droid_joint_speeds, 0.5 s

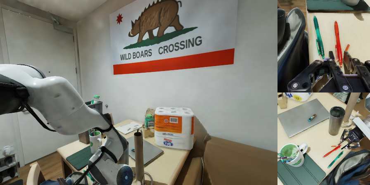R joints -43 43 16 -117 49 125 20, 509 -74 23, 15 79 -60, 99 -10 12, 28. Camera 224 -624 575, 74 66 -11, 67 -75 -2

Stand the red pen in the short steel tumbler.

[0.01, -0.01, -0.01, -0.01, 0.00, 0.01, 0.01, 0.68]
